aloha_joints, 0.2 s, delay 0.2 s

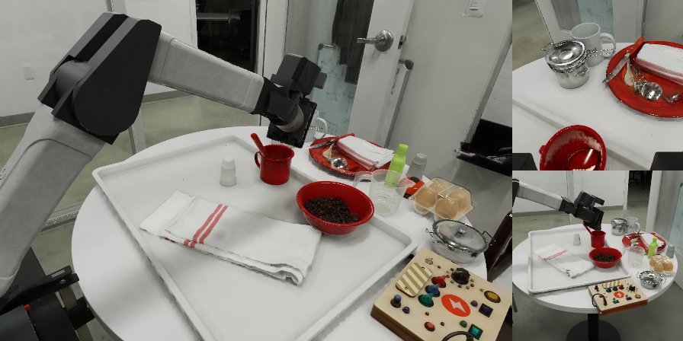R joints -3 133 109 -8 -26 -7, 623 42 140, 78 41 -47, 40 -91 -13, 31. Camera 83 -366 449, 63 59 -50, 70 -71 4
[-0.046, 2.328, 1.907, -0.136, -0.462, -0.121, 0.41]

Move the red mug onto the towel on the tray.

[-0.049, 2.342, 1.912, -0.152, -0.473, -0.125, 0.43]
